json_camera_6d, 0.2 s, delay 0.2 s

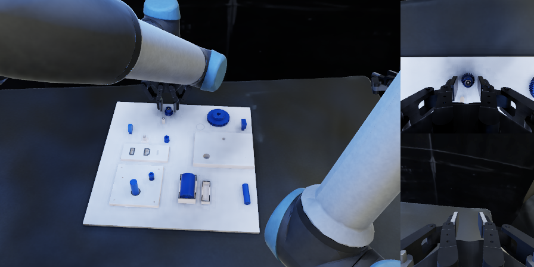R 448 -137 859, -5 -38 92, 99 -12 0, 30. L -88 -78 968, -2 66 75, 100 4 -1, 31. Camera 717, 2 -66 -75
{"right": {"position": [0.448, -0.137, 0.859], "rotation": [-0.112, -0.917, -0.382, 0.992, -0.124, 0.005], "gripper": 0.030}, "left": {"position": [-0.088, -0.078, 0.968], "rotation": [0.041, -0.750, 0.660, 0.999, 0.045, -0.011], "gripper": 0.031}}

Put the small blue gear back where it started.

{"right": {"position": [0.448, -0.137, 0.859], "rotation": [-0.112, -0.917, -0.382, 0.992, -0.123, 0.003], "gripper": 0.030}, "left": {"position": [-0.087, -0.078, 0.968], "rotation": [0.041, -0.749, 0.661, 0.999, 0.045, -0.011], "gripper": 0.000}}
